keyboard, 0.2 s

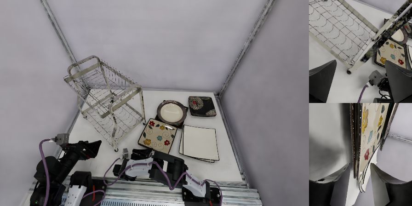R -23 831 299, 30 42 86, 10 -91 41, 36. L -303 635 274, 25 16 95, 89 -43 -16, 90. Camera 874, 1 77 64, 100 -1 0

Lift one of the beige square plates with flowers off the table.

R> d2 w4 e1 j1 x1
